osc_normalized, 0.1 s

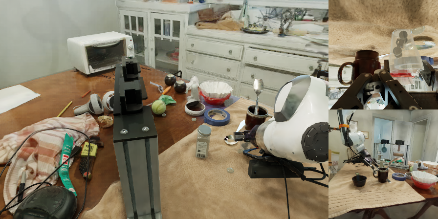R 443 -85 59, 41 -69 -59, 86 51 0, 51. Camera 391 529 499, 45 -73 -52, -86 -52 -1

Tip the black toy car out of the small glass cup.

[0.000, 0.000, 0.000, 0.000, 0.000, 0.000, -0.16]
